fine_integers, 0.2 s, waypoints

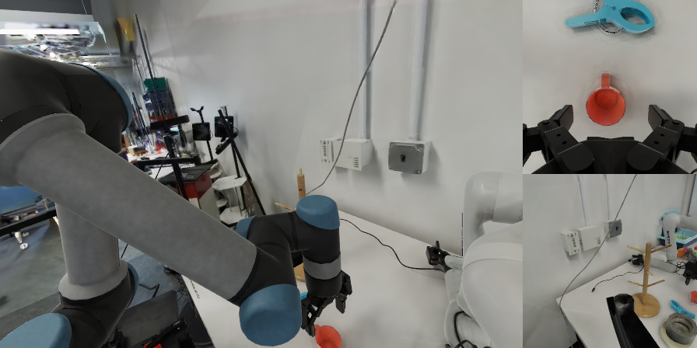R 486 -168 85, 0 -1 -100, 100 -9 0, 85. Camera 224 -415 576, 49 81 -32, 82 -56 -15
48623,-16789,8494,23184,21089,-23,8492

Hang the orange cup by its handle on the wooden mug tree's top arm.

48272,-16774,7902,23122,21276,-36,8491
